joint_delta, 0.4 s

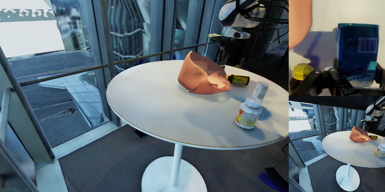R joints -8 51 -16 -73 19 123 112, 718 -232 52, 5 5 -100, 64 -77 -1, 56. Camera 275 557 328, 74 -45 -50, -53 -85 -3

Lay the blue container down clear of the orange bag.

R490556501551516518532460
